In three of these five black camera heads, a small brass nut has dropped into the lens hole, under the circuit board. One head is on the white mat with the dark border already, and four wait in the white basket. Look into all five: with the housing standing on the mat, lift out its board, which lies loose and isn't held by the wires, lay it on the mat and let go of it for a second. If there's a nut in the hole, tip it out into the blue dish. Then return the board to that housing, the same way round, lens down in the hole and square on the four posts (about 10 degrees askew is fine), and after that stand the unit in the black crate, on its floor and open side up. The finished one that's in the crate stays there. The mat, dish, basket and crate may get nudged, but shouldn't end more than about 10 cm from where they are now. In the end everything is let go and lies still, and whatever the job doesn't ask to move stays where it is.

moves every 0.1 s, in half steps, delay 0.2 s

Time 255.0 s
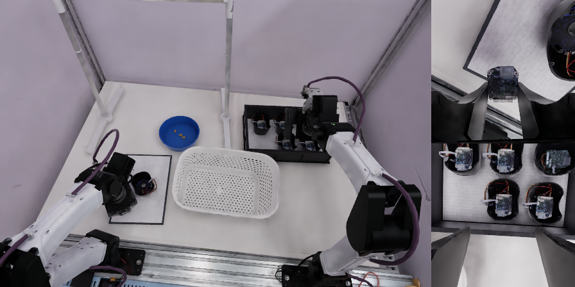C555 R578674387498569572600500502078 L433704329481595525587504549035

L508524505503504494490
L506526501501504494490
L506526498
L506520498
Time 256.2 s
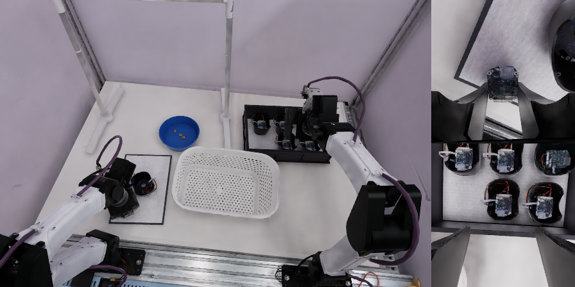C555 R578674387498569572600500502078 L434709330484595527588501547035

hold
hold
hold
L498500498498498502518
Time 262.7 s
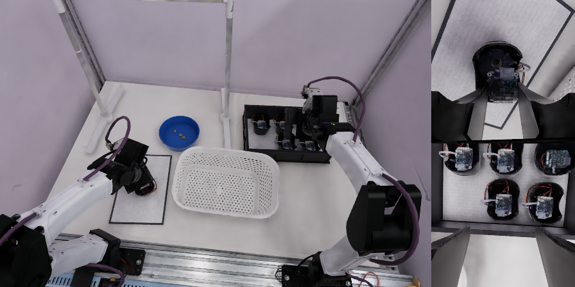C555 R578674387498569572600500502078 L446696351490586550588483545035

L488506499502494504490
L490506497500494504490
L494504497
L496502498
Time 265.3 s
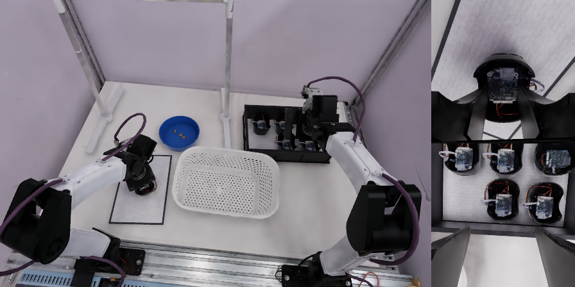C555 R578674387498569572600500502078 L444704354481590539589499546035

hold
hold
L500500500
L500500502
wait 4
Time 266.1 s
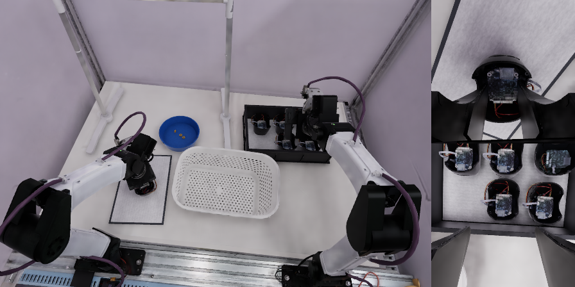C555 R578674387498569572600500502078 L444704355481590539589499546035

L500506498496500500490
L500508496
L500510496494500500490
L500510494494500500490
L500512494492500501490
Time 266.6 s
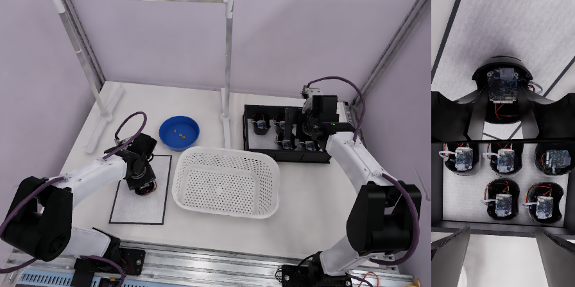C555 R578674387498569572600500502078 L444704354480590538589500546035

L501512492492500501490
L501508494
L501504494
L501502494
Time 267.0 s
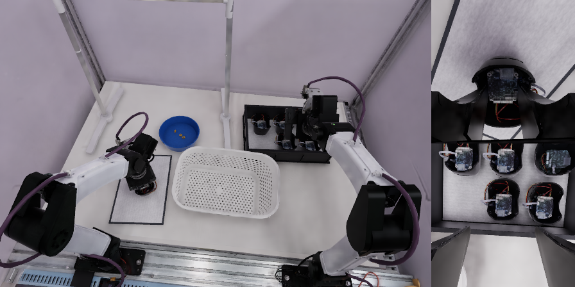C555 R578674387498569572600500502078 L444706354479591535589502546035

L501502494
L501502494
L501502494
L501502494
L500502494
L500502496
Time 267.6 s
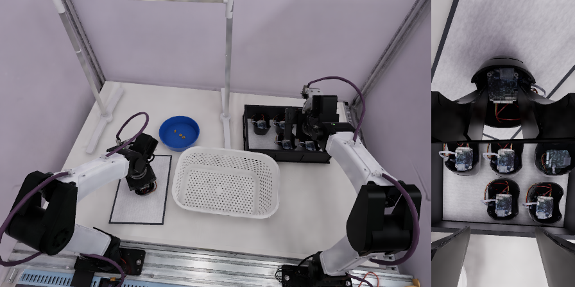C555 R578674387498569572600500502078 L444706354480592535589502546035

hold
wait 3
R484500495500498500507 L500500498500500500514
R465500491500496500507 L500500498500500500507
R430502482498494500505 L500500496500500500506
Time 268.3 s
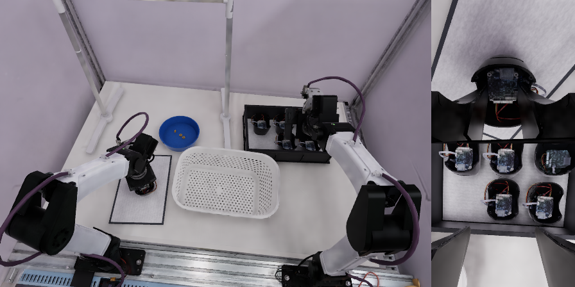C555 R578674387498569572600500502079 L444706354480592534589502546035

R397502472498490500500
R368502461498488502500 L500488504506500498500
R358500454500490502500 L503476508512500497500
R353496450500492502500 L505456514521500492500
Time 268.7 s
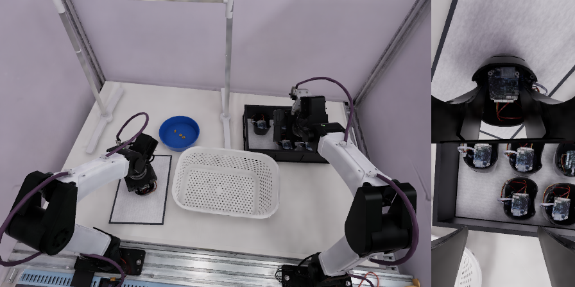C555 R563675385492570571599501511084 L444706353480592534589503546042

R353492450502494502500 L505438518529500490500
R356490452502496502500 L491410517537500487500
R358490456502496500500 L477390512543500484500
R356492462500498500500 L423408486521506492500
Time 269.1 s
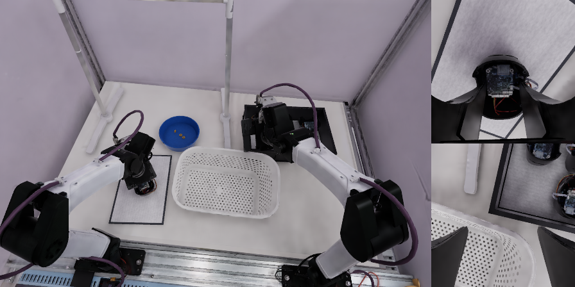C555 R540676378484570570598502521084 L445700355483589542589495546042

R355496468500498500500 L377434464500512502500
R355502468498498498500 L345466447479518510500
R357502464498496498500 L344478437467528513500
R357500464500496498500 L365478439467536513500
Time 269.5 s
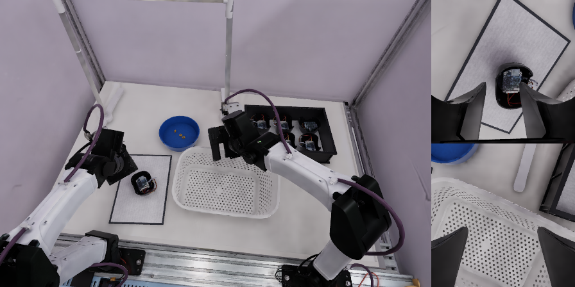C555 R511676370476570568595503531084 L426685353483584551584486552042

R356500462500496498500 L377476446471540510500
R356502462500494498500 L414482461479538508500
R356504462500494496500 L442488473484536505500
R358506462498494496500 L477492488492530503500
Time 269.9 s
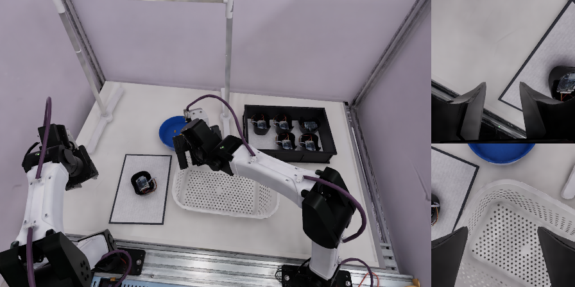C555 R485676364469569565592504539084 L402682344481591537587498549042

R360506459498494494500 L494494500498524502500
R366524459498494494500 L503494508502516502500
R372544458497496492500 L501494508502510502500
R407582464497500488500 L501494510504506502500
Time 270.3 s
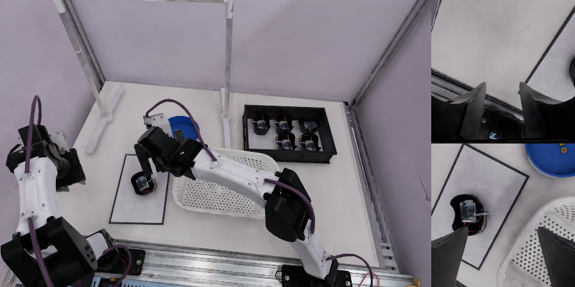C555 R458676358462568562588507547084 L400682341484593535591501540042

R433610471497504486500 L501494510504506500500
R480606480497506486500 L501494510504504500500
R500576494501508490500 L499494510
R506528503504508498500 L499498506
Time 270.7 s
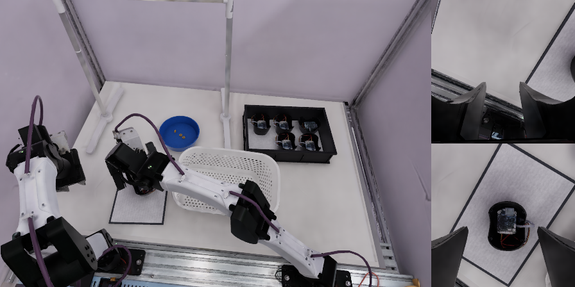C555 R443691353462571559587505550084 L400682342485592535592500538042

R499498508506508503500 L498500504
R495486508508506505500
R499486508506506503500
R500486506506506501500
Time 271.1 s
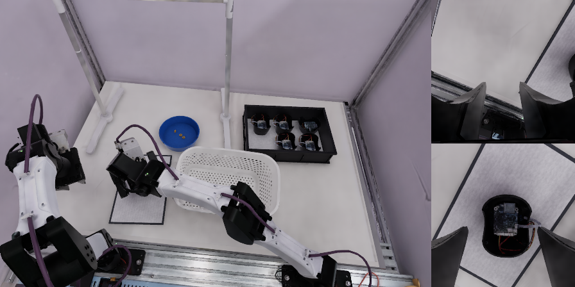C555 R444696352464573558587503549084 L400681342486592536593500538042

R502488506506506501500
R502488504506506501500
R500490502
R500490498
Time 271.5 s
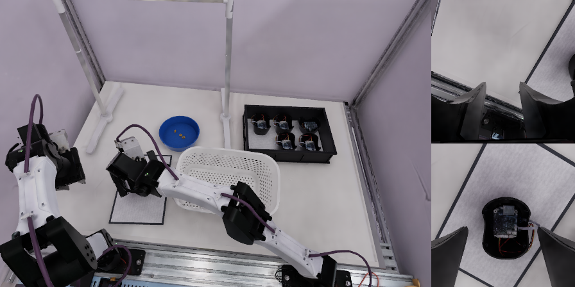C555 R444696353465572561588503547084 L400681342486592536593500538042

R498488496
R498488496
R498486498
R498484500
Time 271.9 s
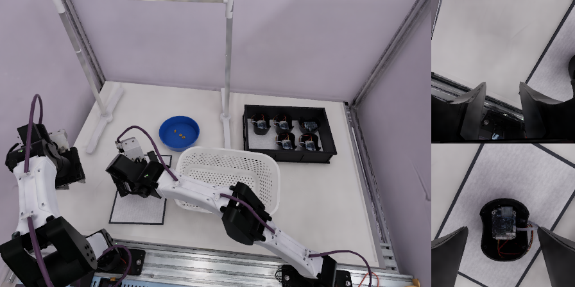C555 R444697353466571562589502546084 L400681343485592536593500538042

R498484502
R498486500
R500498504500500500500
R502510506498500498500
R500532504498500494500
R500550502495500492500
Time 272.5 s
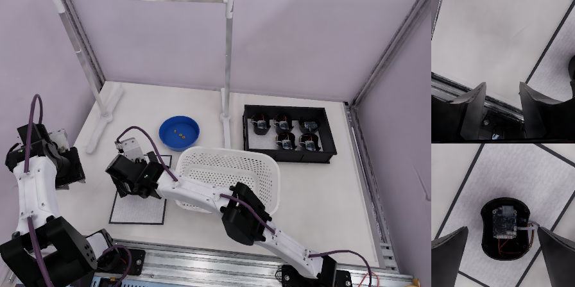C555 R444697353466571562589502546084 L400681343485592536593500538042

R500560500495500490500
R502574500493500489500
R504580500493500487500
R506580498493500487500
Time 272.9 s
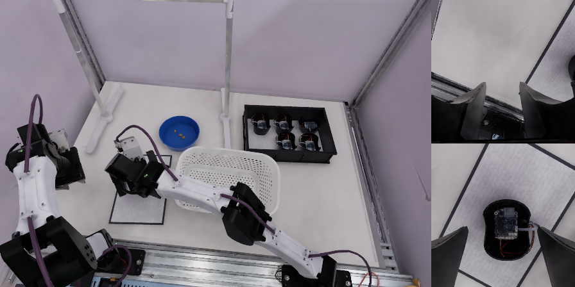C555 R443695353465570562589503546084 L400681343485592536593500538042

R508572497493500487500
R508564497493500489500
R508562497493500489500
R508562497493500489500
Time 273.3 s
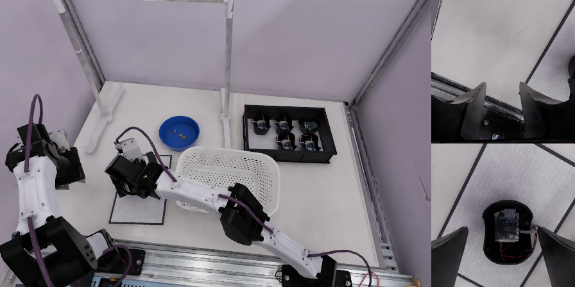C555 R443697353466571562589502546084 L400681343485592536593500538042

R510558497493500489500
R512548495495500488500
R508524497497500492500
hold
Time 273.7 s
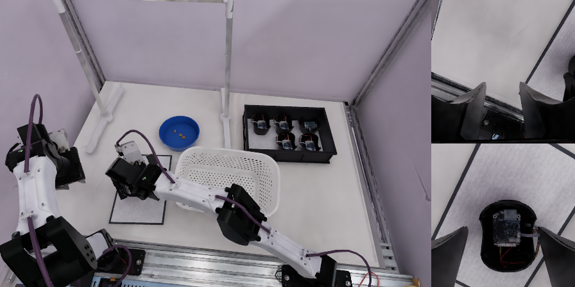C555 R444705353469574560589499546084 L400681343485592536593500538042

R496488502
R498490502
R500496500
hold
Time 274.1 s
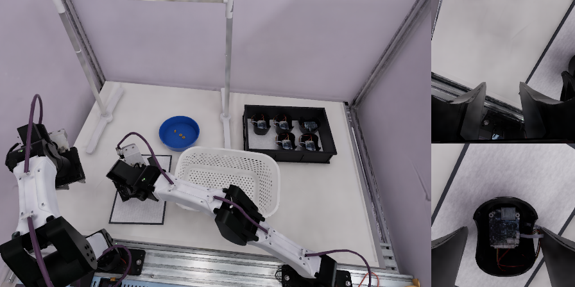C555 R444706353470574560589498546084 L400681343485592536593500538042

hold
R500498500500500502471
R500498500500500502471
R500498500500500502479
R500498500500498502488
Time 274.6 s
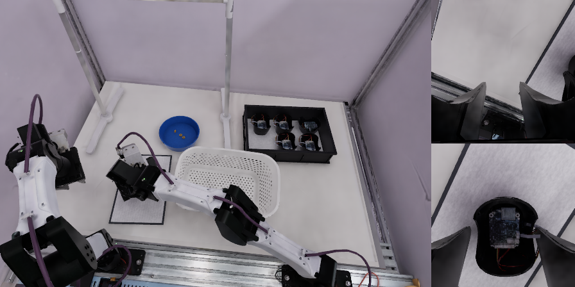C555 R444706353470574560589498546067 L400681343485592536593500538042

R500498500500500502488
R500498500500500500488
hold
hold
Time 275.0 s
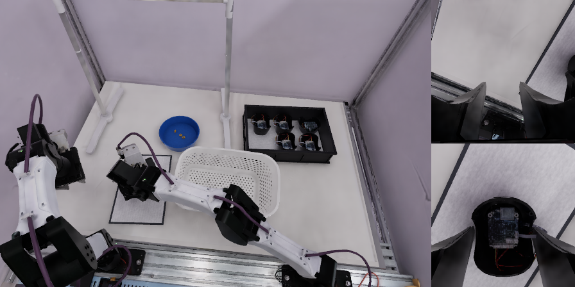C555 R444706353470574560589499546067 L400681343485592536593500538042

R500482500500500502490
R500466500500500504490
R502430502503500510490
R502392502505500514490
R515350507507500517490
R521314514512498521490
R552304524512502521490
R581312533511506517490
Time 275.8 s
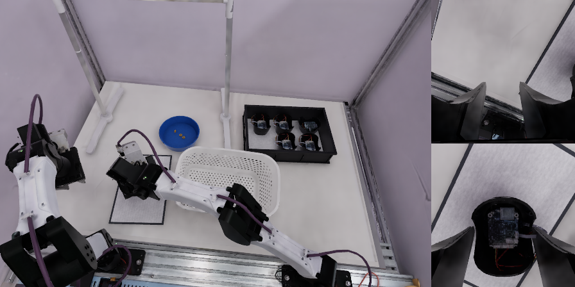C555 R445695352467572561589501546067 L400681343485592536593500538042

R626370546507514507490
R653420556502520500490
R671466556500522496490
R665478559500522498490
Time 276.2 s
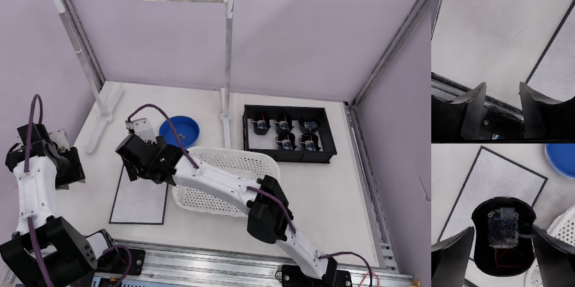C555 R462674357468569565592504540067 L400681343485592536593500538042

R657476555500522500490
R649466556502522504490
R647460556504522506490
R651466556504522504490
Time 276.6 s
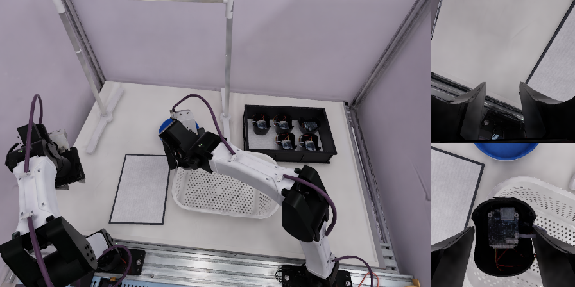C555 R491675365484574566597499525067 L400681343485592536593500538042

R653472560502520502490
R652478564502518502490
R647488574502516502490
R641494583504514502490
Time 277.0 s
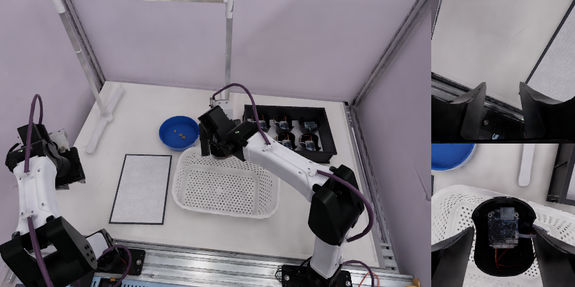C555 R517674373495575566600499510067 L400681343485592536593500538042

R628500596506512503490
R619504605506508503490
R592510595506502503490
R567522587506496501490
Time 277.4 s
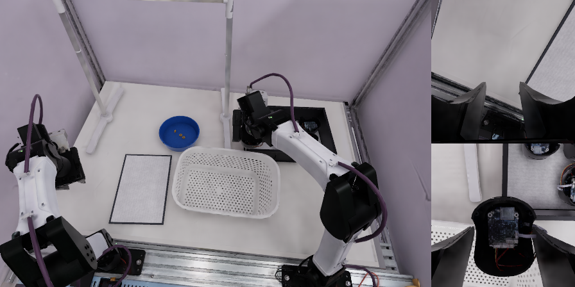C555 R542674386504575566600499496067 L400681343485592536593500538042

R540528573506492501490
R524526566508490503490
R511532555510490503490
R504544546510490503490
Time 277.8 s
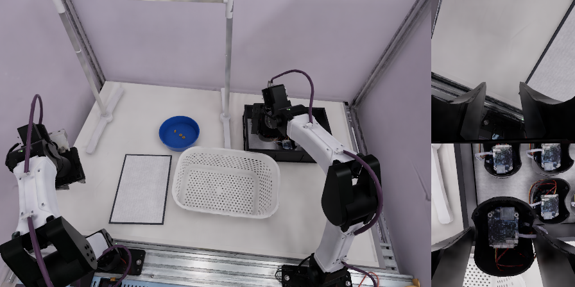C555 R554680393506577564600498493067 L400681343485592536593500538042

R501558534508492501490
R498574524504494502490
R496576520504494502490
R496574520506494501490
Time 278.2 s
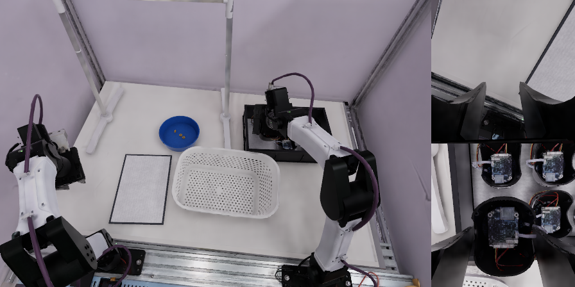C555 R555687396504576565600499495067 L400681343485592536593500538042

R496568520508496501490
R494564523508496501490
R494552523508496501490
R494542523508496501490
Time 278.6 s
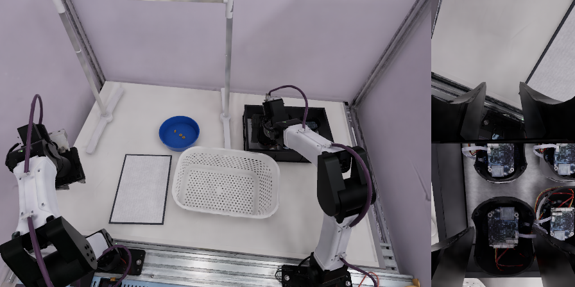C555 R555698396504576565600499496067 L400681343485592536593500538042

R496530520508496501490
R494526521506496501490
R495520516506496501490
R495518514
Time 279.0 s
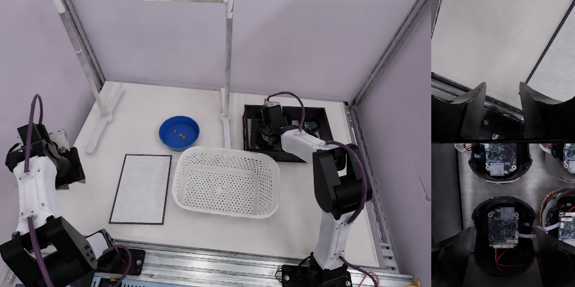C555 R555702396503575566600500496067 L400681343485592536593500538042

R497516512
R497512512
R497512512
R497512510
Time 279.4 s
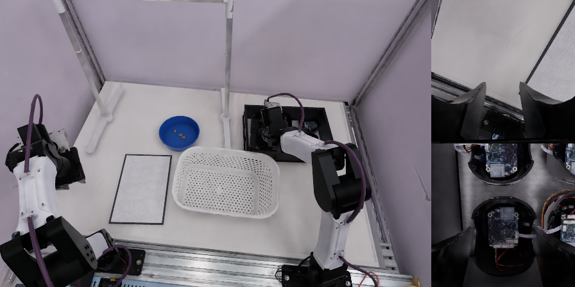C555 R555703397503575567600500496067 L400681343485592536593500538042

R497512508
R499510506
R500504504
hold
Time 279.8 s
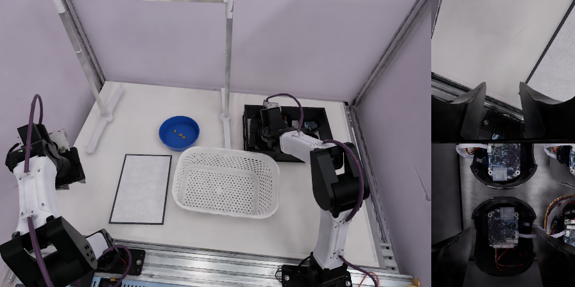C555 R555705398502574567600500497067 L400681343485592536593500538042

hold
hold
hold
hold
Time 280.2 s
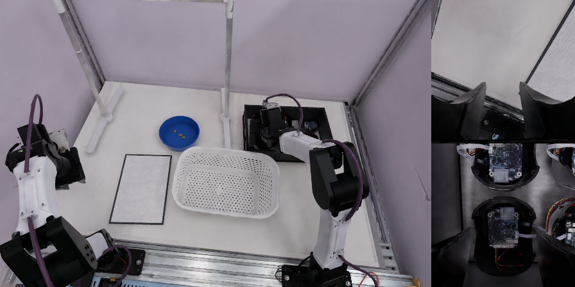C555 R555705398502574567600500498067 L400681343485592536593500538042

hold
R500500500498500500514
R500500500498500500510
R500498500500500500509
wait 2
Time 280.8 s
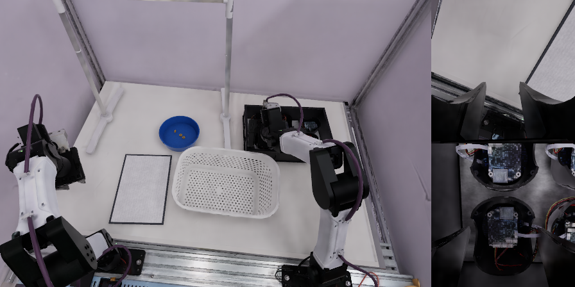C555 R555705398502574567600500498078 L400681343485592536593500538042

hold
R498486500502500500500
R498472502504500502500
R497450506510500503500
R497428508516500503500
R495390510525500506500
R495356512531500507500
R514348477529498508500
R535358437520498504500
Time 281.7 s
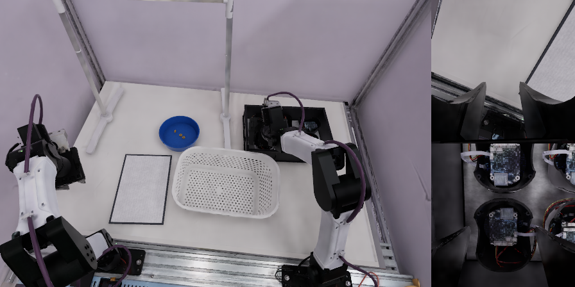C555 R554697399500570572600502498078 L400681343485592536593500538042

R561394389504496500500
R577428359492496497500
R579454345483494493500
R579472337477492494500
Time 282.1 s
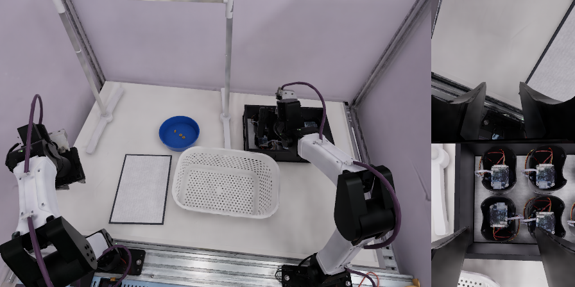C555 R562677390499561579600505498078 L400681343485592536593500538042

R571480344477490494500
R564484350477490494500
R544496380477490494500
R526506406480490496500
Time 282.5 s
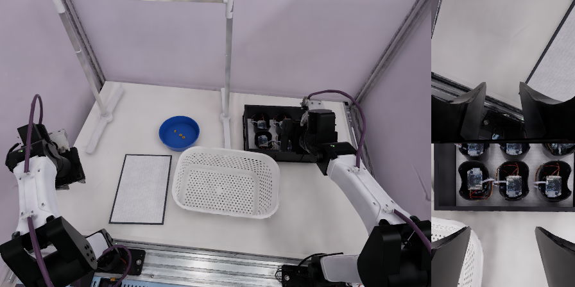C555 R575669369501565576600502497078 L400681343485592536593500538042

R509518437482490497500
R500524456484492499500
R496522470488494499500
R496516476492496501500
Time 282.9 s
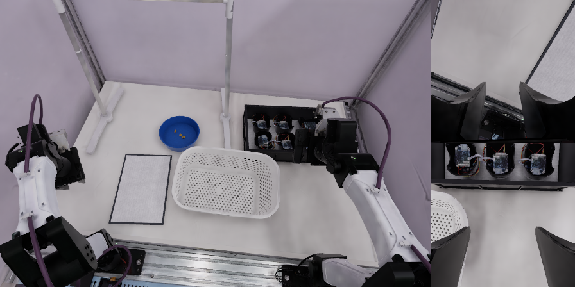C555 R579667360500569573600500500078 L400681343485592536593500538042

R496514480494496500500
R496512480494498500500
R497508484
R499502490
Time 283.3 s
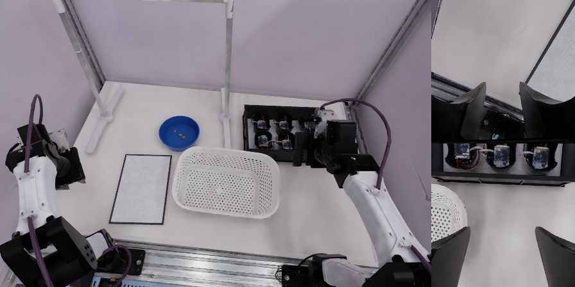C555 R579669359499571571600500502078 L400681343485592536593500538042

R498500496
hold
hold
hold
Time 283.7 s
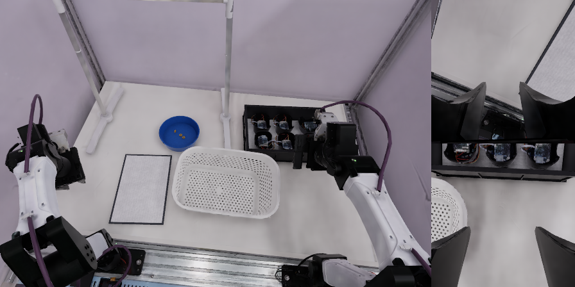C555 R579669357499571570600500502078 L400681343485592536593500538042

hold
hold
hold
hold
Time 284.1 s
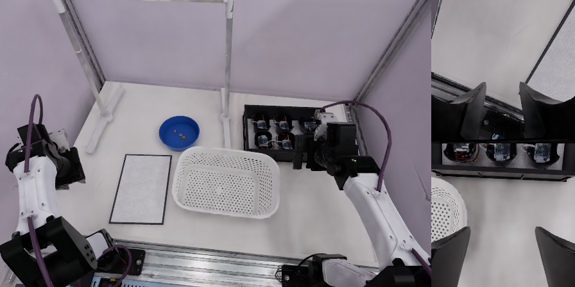C555 R579669357499571570600500502078 L400681343485592536593500538042

hold
hold
hold
hold
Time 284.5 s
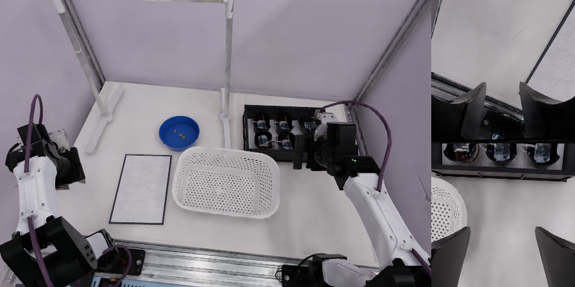C555 R579669357499571570600500502078 L400681343485592536593500538042

hold
hold
hold
hold
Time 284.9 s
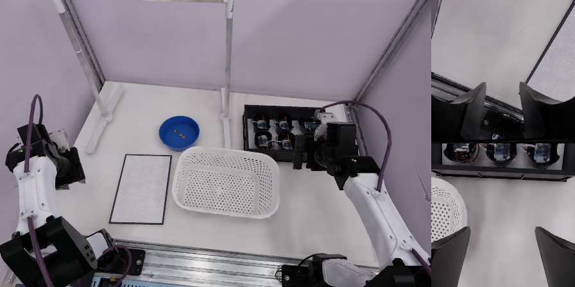C555 R579669357499571570600500502078 L400681343485592536593500538042

done
